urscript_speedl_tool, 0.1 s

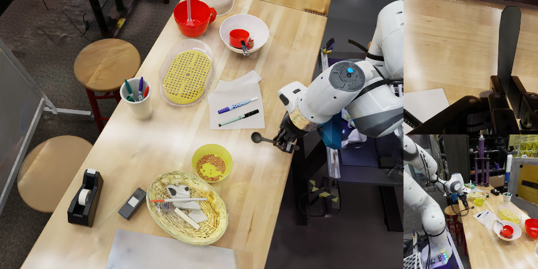R 234 820 396, -18 98 6, -21 2 -98, 12. Camera 872, 1 89 45, 100 -1 0

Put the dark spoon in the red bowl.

speedl(in_tool([-0.127, -0.148, -0.137, 0.02, 0.26, -0.04]), a=5)
rq_move(255)
